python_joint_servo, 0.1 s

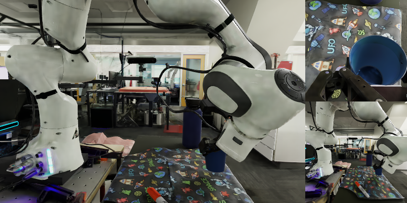R joints -41 32 28 -118 33 120 40, 513 22 86, -14 73 -67, 98 20 1, 72. Camera 343 -540 318, -7 99 -12, 100 7 2
arm.servo_j([-0.718, 0.559, 0.480, -2.057, 0.568, 2.096, 0.700])
arm.gripper.move(0.072)

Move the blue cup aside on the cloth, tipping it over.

arm.servo_j([-0.635, 0.282, 0.501, -2.362, 0.562, 2.347, 0.807])
arm.gripper.move(0.031)
